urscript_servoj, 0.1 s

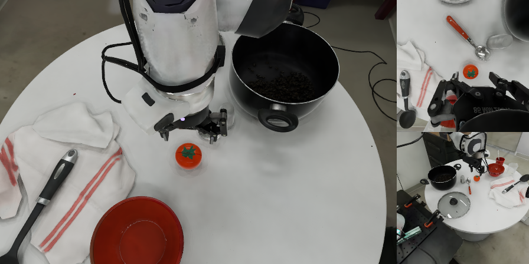R joints -2 53 -3 -91 4 144 -2, 681 -57 76, 0 1 -100, 10 99 1, 88. Camera 903 -43 549, -45 1 -89, 2 100 0
servoj([-0.0404, 0.9239, -0.0544, -1.5864, 0.0761, 2.5216, -0.0289])
rq_move(0)

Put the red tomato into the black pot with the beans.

servoj([-0.0413, 0.9641, -0.0544, -1.5614, 0.0780, 2.5379, -0.0316])
